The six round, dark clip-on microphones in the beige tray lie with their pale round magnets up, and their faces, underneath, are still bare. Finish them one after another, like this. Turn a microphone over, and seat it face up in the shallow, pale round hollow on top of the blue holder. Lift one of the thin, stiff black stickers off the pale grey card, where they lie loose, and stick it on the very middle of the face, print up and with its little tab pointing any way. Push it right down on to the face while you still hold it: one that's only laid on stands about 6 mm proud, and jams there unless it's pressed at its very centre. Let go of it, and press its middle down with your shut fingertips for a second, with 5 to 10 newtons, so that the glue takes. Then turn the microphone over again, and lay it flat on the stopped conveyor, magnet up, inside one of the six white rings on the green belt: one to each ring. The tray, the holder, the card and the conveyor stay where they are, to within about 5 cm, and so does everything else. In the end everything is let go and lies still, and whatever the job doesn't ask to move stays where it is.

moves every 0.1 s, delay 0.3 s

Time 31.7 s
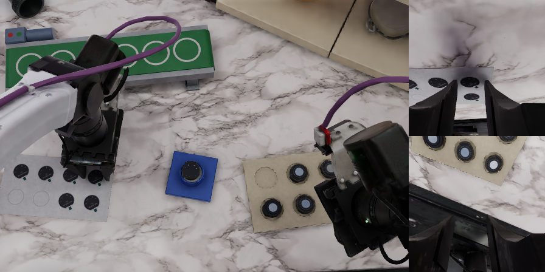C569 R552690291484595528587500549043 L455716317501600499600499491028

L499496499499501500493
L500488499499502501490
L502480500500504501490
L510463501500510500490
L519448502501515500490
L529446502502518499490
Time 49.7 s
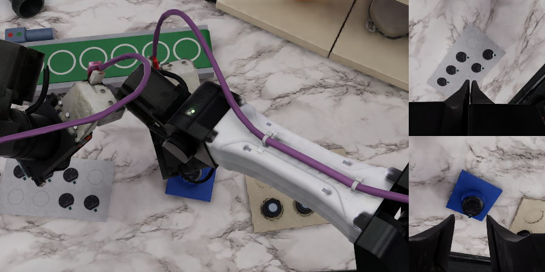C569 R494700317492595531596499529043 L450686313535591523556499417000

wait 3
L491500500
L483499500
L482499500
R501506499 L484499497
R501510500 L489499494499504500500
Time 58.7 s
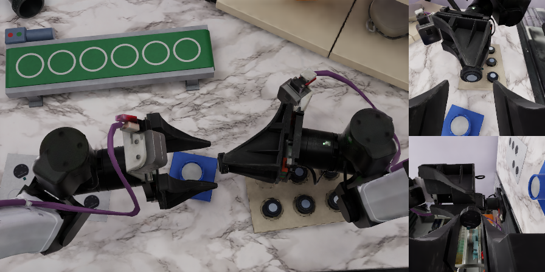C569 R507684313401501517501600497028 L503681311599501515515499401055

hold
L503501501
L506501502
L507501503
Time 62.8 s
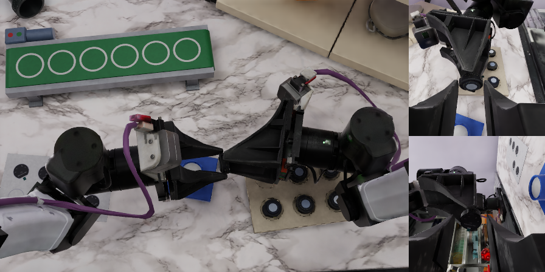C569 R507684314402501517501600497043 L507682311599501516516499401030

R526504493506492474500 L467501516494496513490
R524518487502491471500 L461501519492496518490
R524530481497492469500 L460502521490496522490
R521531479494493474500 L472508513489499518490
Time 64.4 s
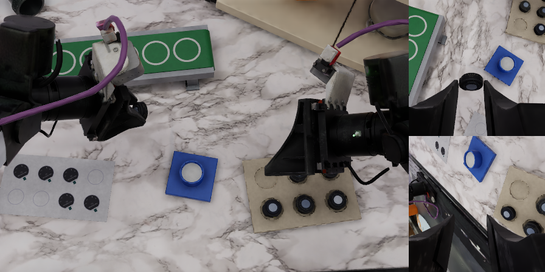C569 R525686311424563516565571528043 L475682333579553529539491409030

R503515488503496480500 L466508515489495517490
R504516490504497478500 L463510513487495518490
R504514492503498482500 L470507511489496515490
R503515492504497480500 L466507514489495517490
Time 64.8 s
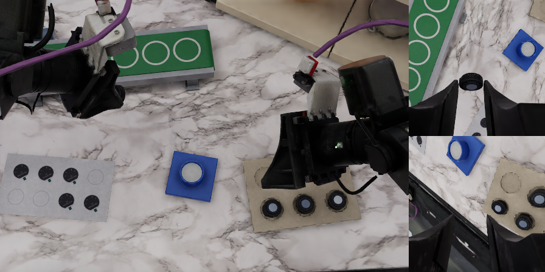C569 R525689308436575517575556535043 L467683340568568529546491412030

R505517493504498478500 L463508512487494518490
R504514494503498481500 L470505511489495515490
R503516494503497479500 L465507513489494517490
R505520496504498477500 L462510511487493518490
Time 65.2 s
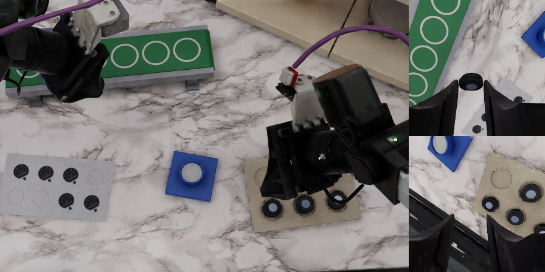C569 R526693306449584520582540541043 L458685345555580526552491415030

R505520495502498479500 L469506509489495515490
R505522494502498478500 L465508512488494517490
R507522496503499476500 L461510510486493518490
R506519497502499480500 L468506509488494515490
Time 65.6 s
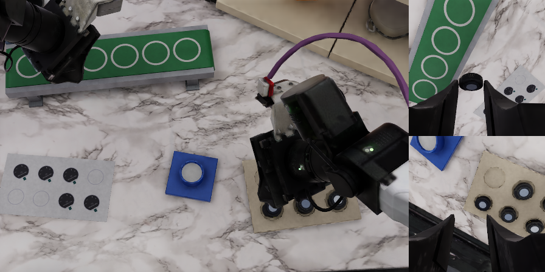C569 R525694305463590525586522547043 L449686352540589523558494419030

R506519496500500485500 L467509508488494515490
R509517497499502491500 L468510501487494515490
R508516497498502494500 L470507503489495514490
R505517496497502495500 L475507501490495511490
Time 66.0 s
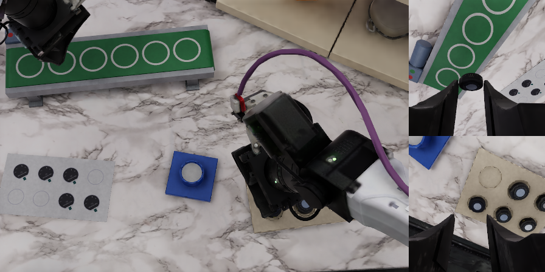C569 R524698305477593529586505551043 L440688360525595518564498423030

R504517495497502496500 L477507497490495510490
R504516495497501496500 L481505496491496508490
R504515494497501496500 L483505497492496507490
R504515494497501496500 L485506496492496506490
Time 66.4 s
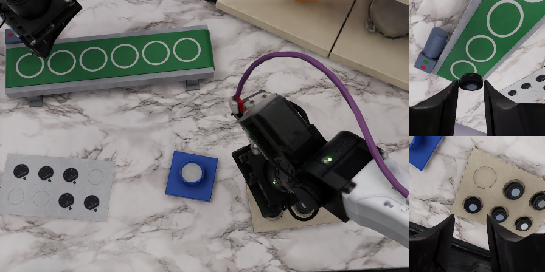C569 R525699306481593530586501550043 L434690364512598513567502425030

R504515493497501496500 L486506495492496505490
R504515493497501496500 L487507494493496504490
R503511494497501497500 L488508494494496503490
R501505497 L489508494494496502490
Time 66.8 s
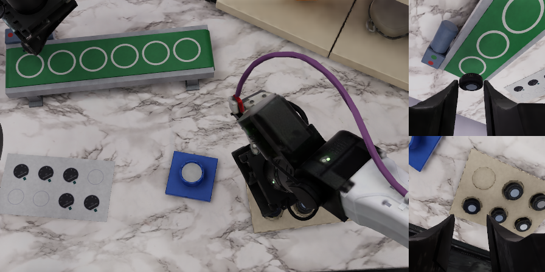C569 R525700306482594530587501550043 L430691366505599510567504426030

L492507495495497501490
L494506494495497501490
L495504493496497500490
L496503493496497500490
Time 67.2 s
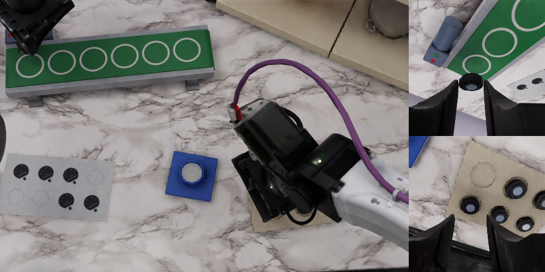C569 R526703304485595528587499550043 L428693366502600508568504427030

L496503493496497500490
L496503493496497500490
L497503494496498500490
L497503495497498500490
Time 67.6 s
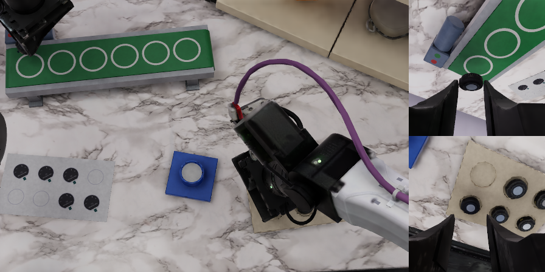C569 R526703304485595528587499549043 L428693366502600508568504427030

L499502497
hold
hold
hold
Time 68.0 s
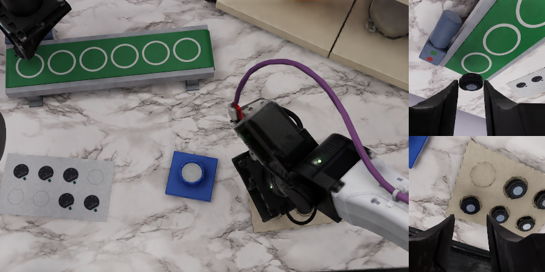C569 R526703304485595528587499549043 L426694364502600505570502428030

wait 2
R499504500 L500504499
R499508499 L499510496
R499514499 L499513496
R499518499 L499508498
R500520499 L500496506507500499490
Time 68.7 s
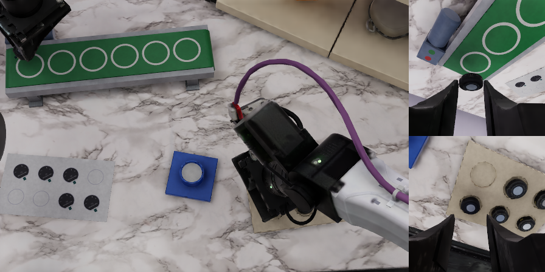C569 R526703304485595528587499549043 L426695363501600503570501429030

R500516500 L500490508508500499490
R499514501 L500490506507501499490
R499513501 L500492504506501499490
R500514500 L500493503506501499490
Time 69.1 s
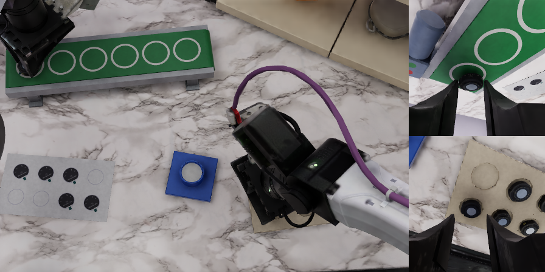C569 R526706304485595528587499550043 L426702361501600498570498429030

R500515499 L500493503505500499490
R501514499 L500493503505501499490
R500511499 L500493503504500499490
R501509500 L500493503504500499490
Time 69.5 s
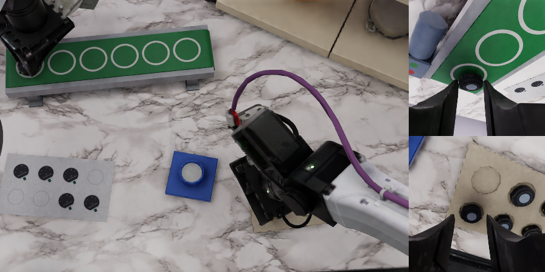C569 R526709304485595528587499550043 L426702361501600500570499429030

R501507500 L500493503504500499490
R501506499 L500493503504500499490
R502507499 L500493503504501499490
R502507498 L500493503
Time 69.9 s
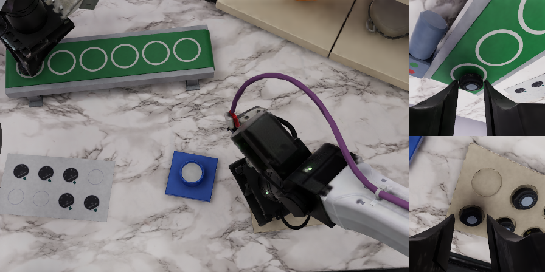C569 R526710304484595528587499550043 L426702361501600500570499429030

R502506498 L501495501
R501504499 L501497500
hold
L501501498
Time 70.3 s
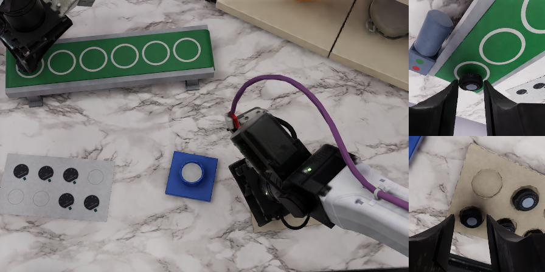C569 R526711304484595528587499550043 L426701362501600504570502429030

L501501499
hold
hold
R501500500500500501474 L501504500499500500527
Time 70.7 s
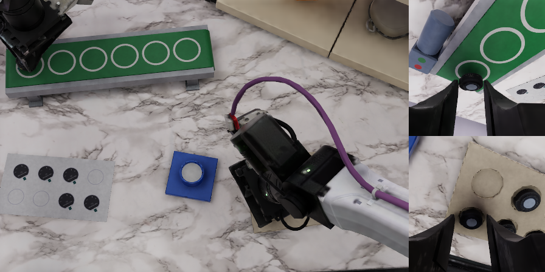C569 R526712304485595528587499550043 L426700362502600505570502429030

R501500500500500501474 L501508501499500500527
R501500500500500501481 L501508501499500500525
R501499500500500500489 L501508501
R500494501500500500489 L502501499
